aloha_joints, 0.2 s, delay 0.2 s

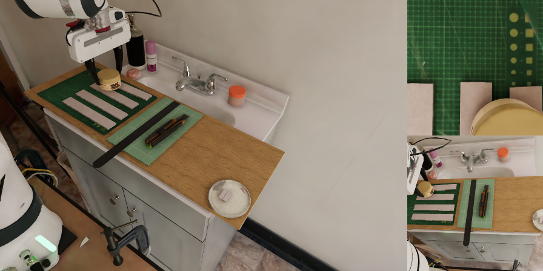R joints -8 6 33 -138 -11 145 -9, 451 208 63, 0 0 -100, 100 -3 0, 82. Camera -36 -420 533, 63 34 -70, 53 -85 7
[-0.147, 0.111, 0.581, -2.409, -0.186, 2.523, -0.156, 0.99]

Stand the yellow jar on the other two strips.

[-0.148, 0.105, 0.583, -2.417, -0.181, 2.527, -0.159, 1.00]
